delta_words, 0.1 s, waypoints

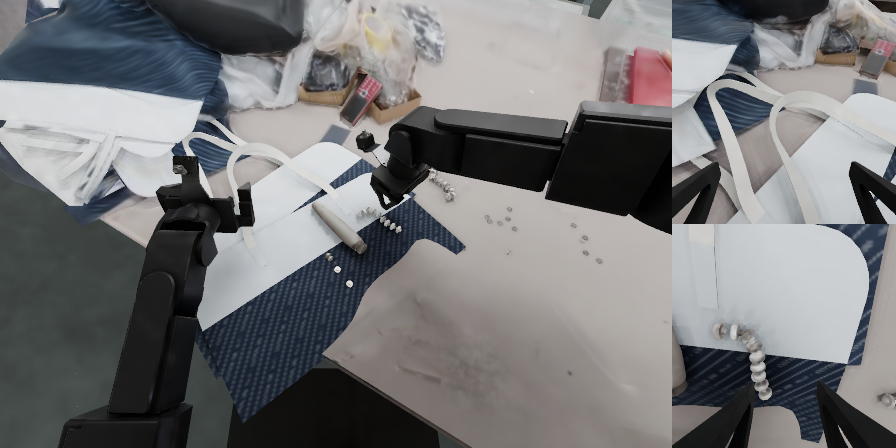R 130 491 353, 0 100 -1, 70 1 71, 49. L -200 441 334, 2 37 93, 100 -1 -2, 99. Base. Camera 553, 2 86 51, 100 -3 0

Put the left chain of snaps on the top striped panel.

R right 51 away 29 tipaway 1 cw 3 tipright 1 open 1 L down 1 tipaway 0 close 1 B500500500
